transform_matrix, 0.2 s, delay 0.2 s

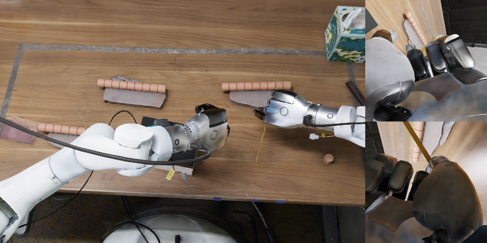R 542 -258 90, 56 9 -83, -23 -94 -26, 0, tips -15 -160 233, -17 -166 234, -3 -143 149, 20 -139 146, 38 -145 136. L 453 -89 182, 67 5 -74, 23 -96 14, 26, tips -20 143 239, -21 179 240, -4 148 149, 15 150 144, 34 154 132. Camera -6 -53 1114, 44 2 -90, 5 -100 0
right matrix: 0.799 -0.228 0.556 0.542 -0.331 -0.939 0.091 -0.258 0.502 -0.257 -0.826 0.090; gripper: 0.000; thumb: -0.015 -0.160 0.233; index: -0.017 -0.166 0.234; middle: -0.003 -0.143 0.149; ring: 0.020 -0.139 0.146; little: 0.038 -0.145 0.136
left matrix: 0.709 0.230 0.667 0.453 0.265 -0.963 0.050 -0.089 0.654 0.141 -0.743 0.182; gripper: 0.026; thumb: -0.020 0.143 0.239; index: -0.021 0.179 0.240; middle: -0.004 0.148 0.149; ring: 0.015 0.150 0.144; little: 0.034 0.154 0.132

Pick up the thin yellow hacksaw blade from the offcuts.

right matrix: 0.917 0.052 0.395 0.575 -0.002 -0.991 0.135 -0.177 0.398 -0.124 -0.909 0.105
left matrix: 0.711 0.228 0.665 0.453 0.261 -0.964 0.051 -0.157 0.653 0.137 -0.745 0.182; middle: -0.004 0.148 0.150
